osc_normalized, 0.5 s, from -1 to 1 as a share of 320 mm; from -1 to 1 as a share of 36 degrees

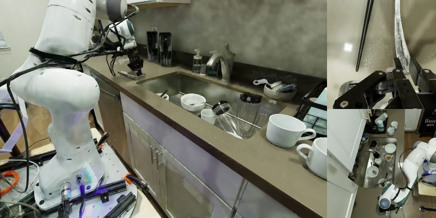R 510 436 23, 11 -27 -96, 96 27 3, 18. Camera -19 -494 348, 54 68 -50, 78 -63 -2

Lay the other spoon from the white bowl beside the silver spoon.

[0.036, -0.061, 0.104, -0.011, -0.011, 0.000, 0.08]
